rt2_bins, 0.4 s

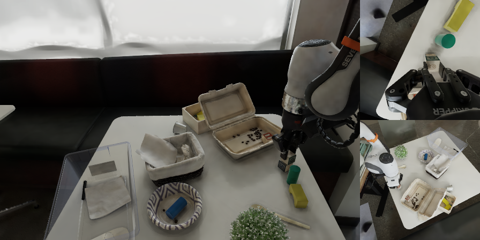R 394 -148 60, -1 1 -100, 45 89 1, 30. Camera 275 467 581, 56 -61 -56, -77 -64 -8

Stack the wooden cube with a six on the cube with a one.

0 128 128 128 128 128 128 254
